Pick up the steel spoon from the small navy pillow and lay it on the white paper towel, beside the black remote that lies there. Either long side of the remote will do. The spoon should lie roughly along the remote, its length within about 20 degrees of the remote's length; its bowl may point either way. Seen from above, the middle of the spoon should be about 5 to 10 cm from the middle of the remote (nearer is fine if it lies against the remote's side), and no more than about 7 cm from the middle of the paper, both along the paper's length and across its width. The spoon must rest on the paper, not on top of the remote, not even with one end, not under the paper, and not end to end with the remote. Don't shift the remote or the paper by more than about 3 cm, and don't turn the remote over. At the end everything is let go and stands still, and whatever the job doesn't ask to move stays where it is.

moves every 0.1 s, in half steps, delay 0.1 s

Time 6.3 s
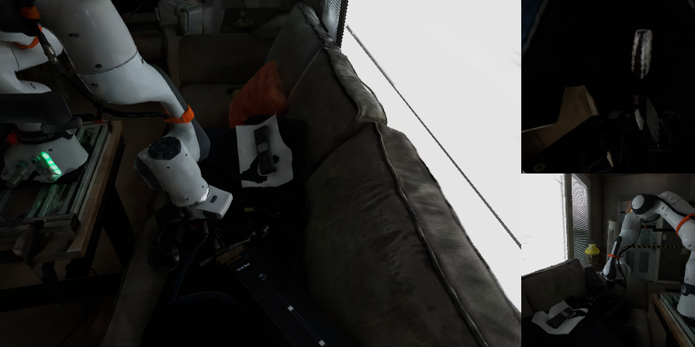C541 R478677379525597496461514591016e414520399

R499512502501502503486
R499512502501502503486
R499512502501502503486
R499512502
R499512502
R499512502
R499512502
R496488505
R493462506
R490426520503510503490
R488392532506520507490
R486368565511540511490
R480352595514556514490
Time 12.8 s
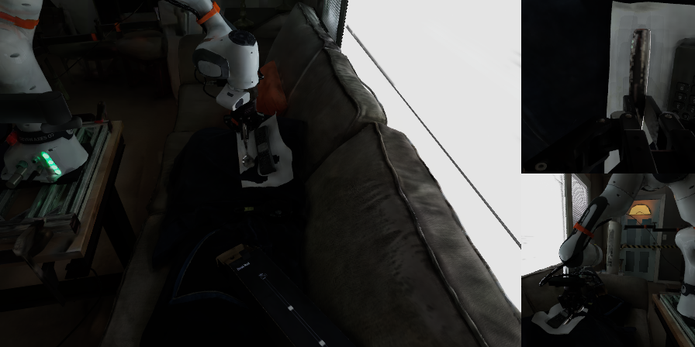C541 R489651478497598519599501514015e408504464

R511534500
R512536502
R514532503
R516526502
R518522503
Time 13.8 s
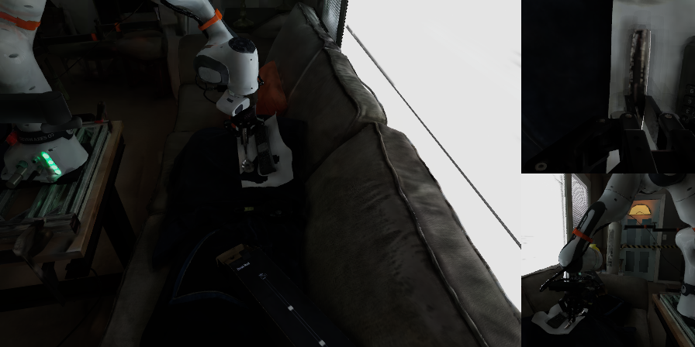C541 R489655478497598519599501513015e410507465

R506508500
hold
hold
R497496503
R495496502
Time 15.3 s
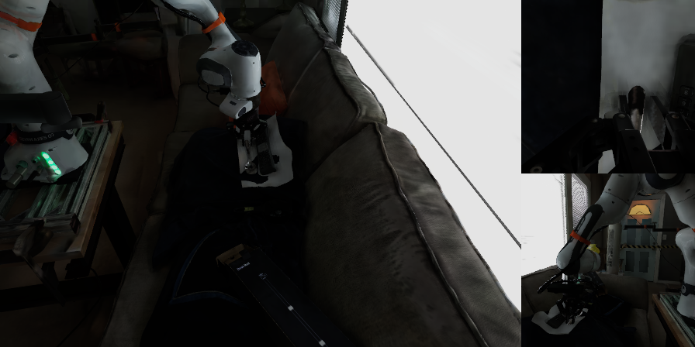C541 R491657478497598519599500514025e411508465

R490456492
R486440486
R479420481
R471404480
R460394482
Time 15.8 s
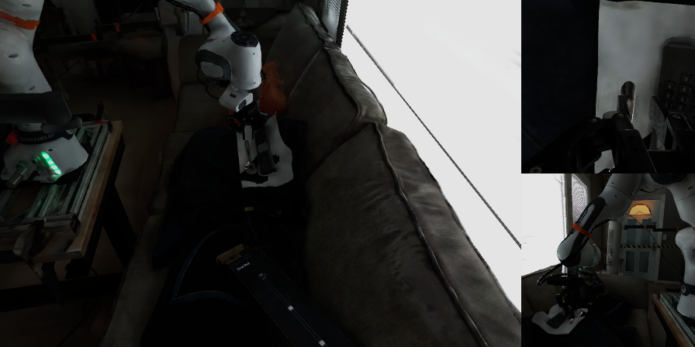C541 R492648477498598521599499514026e408504463

R451390488
R454420491
R462452492
R473482492495502502500
R481500488494502504500
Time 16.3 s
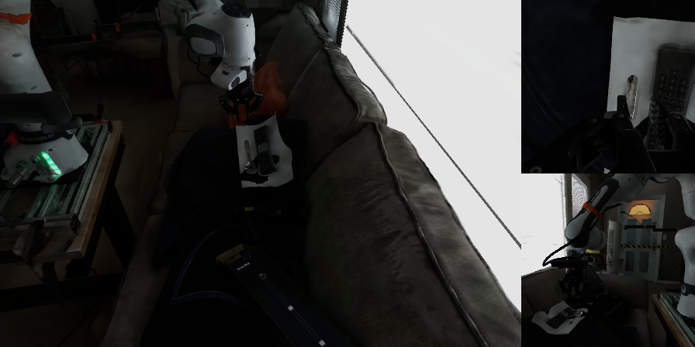C541 R488632477498598522599498515026e398494458

R487506489492502503500
R492504493495502502500
hold
hold
R504498500
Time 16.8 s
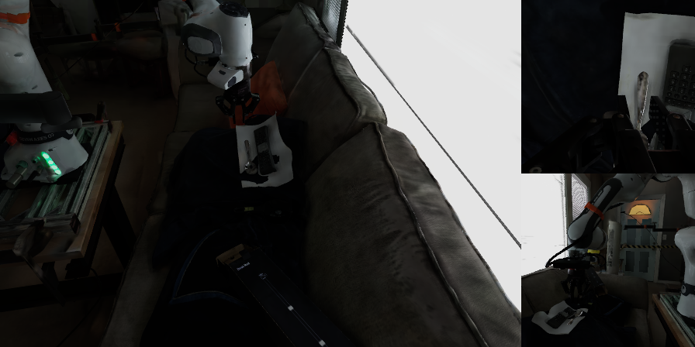C541 R485633476497598519599500515026e396493458

R505498498
R504498500
R504498500
R504498501
R504498501
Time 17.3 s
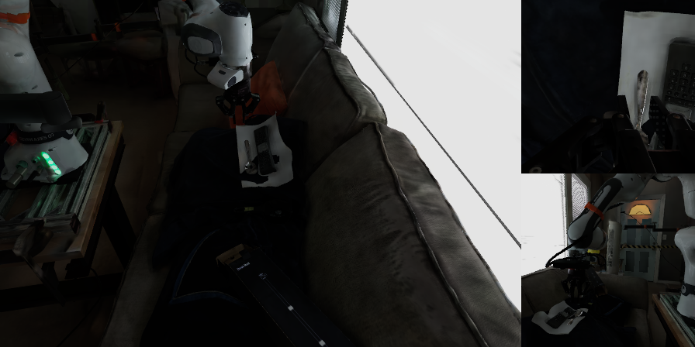C541 R485633475497598519599500514026e396493458

R504498501
R504498501
R504498501
hold
hold
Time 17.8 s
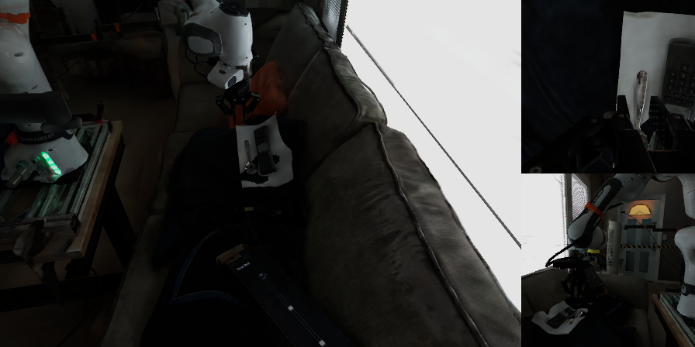C541 R486633475497598519599500514026e396493458

hold
hold
hold
hold
hold
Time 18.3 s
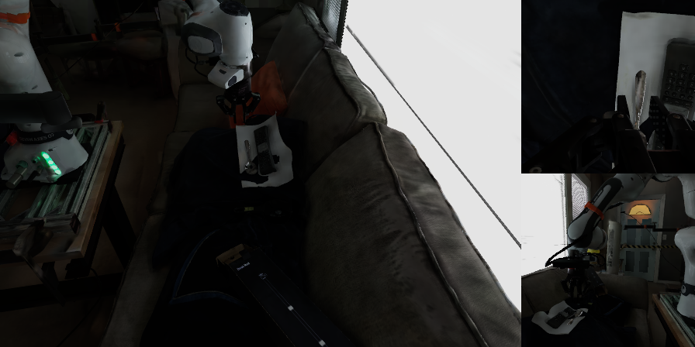C541 R486633475497598519599500514026e396493458

done
